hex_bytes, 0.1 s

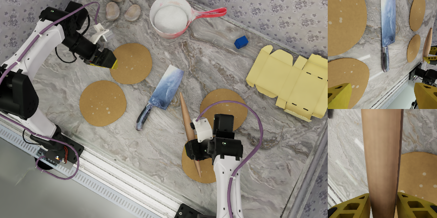R 102 969 75, -37 92 11, 90 33 27, 26. L -188 903 347, 64 70 -31, 61 -71 -34, 70. Camera 1062, 0 98 21, 100 0 0

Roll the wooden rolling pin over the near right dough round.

7817FE82675079E791CA38008008008008008003E5
